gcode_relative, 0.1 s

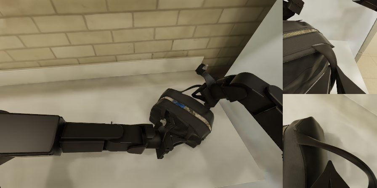R 645 -321 167, 45 40 -80, 67 -74 1, 0. L 482 -238 139, 2 -96 -26, -99 -5 11, 9. Base. Camera 340 -91 569, 63 -3 -78, -5 -100 0

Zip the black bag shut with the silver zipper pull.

T1 G91 G1 X-1.3 Y1.2 Z-0.5
T2 G91 G1 X0.5 Y-0.8 Z0.3 A0.2 B0.0 C1.0 S0.0
